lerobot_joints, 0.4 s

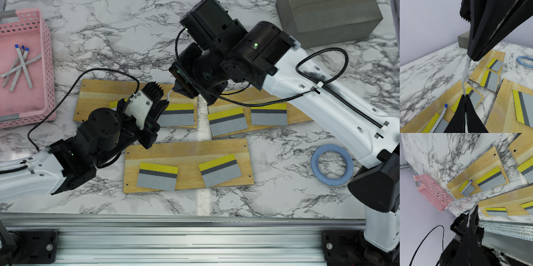R joints 49 121 120 -58 -18 90, 307 25 209, 9 56 -82, -57 -65 -51, 1. L joints -51 94 38 36 -6 0, 296 58 137, 66 -66 -35, -72 -70 -4, 4. Camera 8 -10 849, 30 -1 -95, 0 -100 1
{"right_j1.pos": 48.7, "right_j2.pos": 121.1, "right_j3.pos": 119.8, "right_j4.pos": -58.5, "right_j5.pos": -18.2, "right_j6.pos": 89.7, "right_grip.pos": 1, "left_j1.pos": -51.2, "left_j2.pos": 94.1, "left_j3.pos": 37.7, "left_j4.pos": 35.7, "left_j5.pos": -5.8, "left_j6.pos": -0.4, "left_grip.pos": 4}

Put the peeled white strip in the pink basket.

{"right_j1.pos": 48.0, "right_j2.pos": 120.3, "right_j3.pos": 120.3, "right_j4.pos": -59.9, "right_j5.pos": -18.5, "right_j6.pos": 89.1, "right_grip.pos": 19, "left_j1.pos": -50.4, "left_j2.pos": 94.2, "left_j3.pos": 39.4, "left_j4.pos": 36.7, "left_j5.pos": -5.0, "left_j6.pos": -0.7, "left_grip.pos": 0}
